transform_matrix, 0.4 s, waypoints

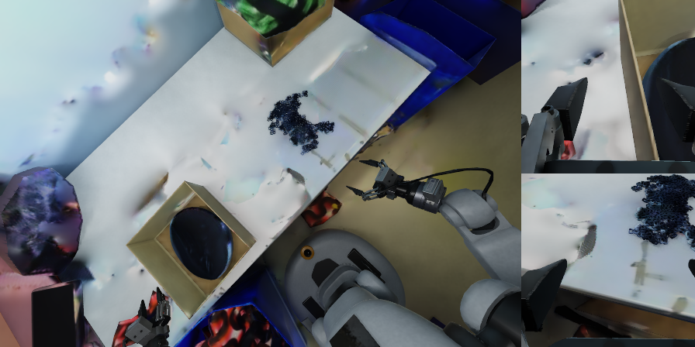R 299 -334 183, 79 22 -57, 26 -97 -2, 98. L 491 425 226, 80 0 -60, -6 -99 -8, 60. Camera 385 -83 932, 19 -4 -98, -70 -70 -11
right matrix: 0.554 0.258 0.791 0.299 0.131 -0.966 0.223 -0.334 0.822 -0.020 -0.569 0.183; gripper: 0.098
left matrix: 0.597 -0.065 0.800 0.491 -0.102 -0.995 -0.004 0.425 0.796 -0.079 -0.600 0.226; gripper: 0.060

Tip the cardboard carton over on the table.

left matrix: 0.525 0.047 0.850 0.489 0.020 -0.999 0.043 0.403 0.851 -0.005 -0.526 0.220
